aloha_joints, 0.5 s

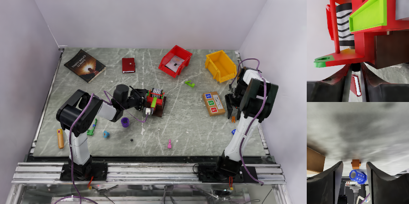R joints -19 127 93 -72 4 -13, 290 -423 13, -29 3 -96, -10 -100 0, 44. L joints -28 108 40 45 26 90, 394 43 67, 52 -78 -34, -36 16 -92, 16. Camera -200 28 953, 52 -3 -85, 0 -100 3
[-0.489, 1.889, 0.696, 0.785, 0.461, 1.564, 0.17, -0.326, 2.224, 1.618, -1.252, 0.068, -0.220, 0.48]

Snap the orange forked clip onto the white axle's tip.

[-0.489, 1.889, 0.696, 0.785, 0.461, 1.564, 0.00, -0.328, 2.199, 1.595, -1.229, 0.069, -0.223, 0.48]
